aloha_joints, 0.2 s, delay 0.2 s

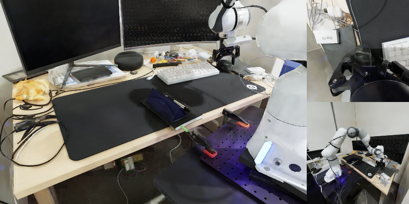R joints -48 39 1 -102 -13 143 -7, 435 -499 28, -7 -10 -99, 52 84 -12, 88. Camera -66 536 443, 62 -59 -52, -69 -73 1
[-0.838, 0.685, 0.017, -1.779, -0.224, 2.491, -0.119, 1.00]

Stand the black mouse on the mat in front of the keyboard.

[-0.818, 0.719, -0.005, -1.743, -0.229, 2.506, -0.100, 1.00]
